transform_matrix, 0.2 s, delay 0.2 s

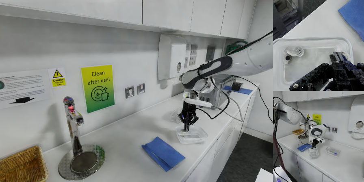R 487 8 79, -23 41 -88, 62 76 19, 3. Camera 141 643 539, 75 -58 -32, -61 -79 0
matrix: -0.748 0.622 -0.231 0.487 0.505 0.759 0.411 0.008 0.431 0.191 -0.882 0.079; gripper: 0.003

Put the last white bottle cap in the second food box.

matrix: -0.741 0.630 -0.232 0.484 0.526 0.760 0.382 0.000 0.417 0.162 -0.894 0.104; gripper: 0.000
